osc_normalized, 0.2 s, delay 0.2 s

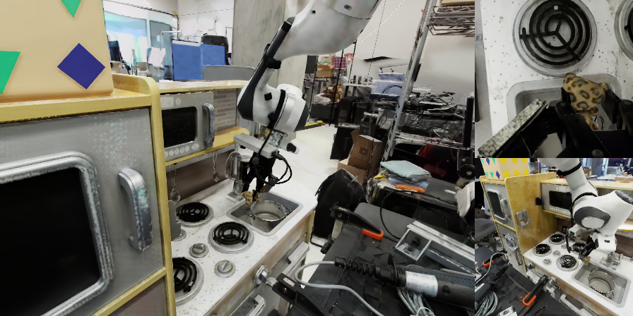R 633 -131 165, 10 34 -94, 99 -5 9, 39. Camera 237 398 543, 61 -71 -36, -75 -66 5

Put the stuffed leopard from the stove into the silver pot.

[-0.010, -0.152, -0.049, -0.051, 0.025, 0.003, 0.99]
